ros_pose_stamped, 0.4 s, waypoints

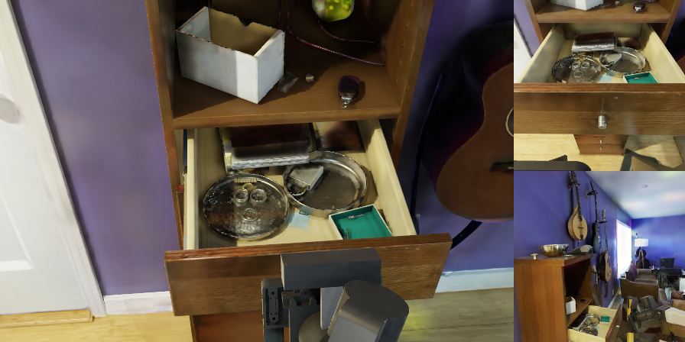R 264 -98 166, 90 0 -43, 0 -100 0, 74. Camera -122 -2 806, 71 -6 -70, -8 -100 0
pose: {position: {x: 0.2645, y: -0.0984, z: 0.1663}, orientation: {x: 0.845, y: 0.001, z: 0.534, w: 0.000}}
gripper: {position: 0.0737}

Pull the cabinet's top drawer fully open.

pose: {position: {x: 0.2653, y: -0.0989, z: 0.1628}, orientation: {x: 0.847, y: 0.000, z: 0.531, w: -0.001}}
gripper: {position: 0.0738}
